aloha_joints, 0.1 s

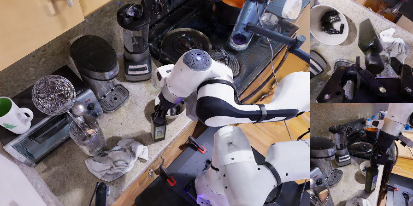R joints 47 -79 -49 -165 -51 106 11, 324 -8 254, 25 11 -96, -41 91 0, 70. Camera 65 303 1013, 34 -37 -86, -73 -68 1
[0.820, -1.376, -0.861, -2.874, -0.894, 1.849, 0.193, 0.80]

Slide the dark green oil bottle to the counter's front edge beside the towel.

[0.836, -1.384, -0.817, -2.841, -0.854, 1.812, 0.193, 0.79]
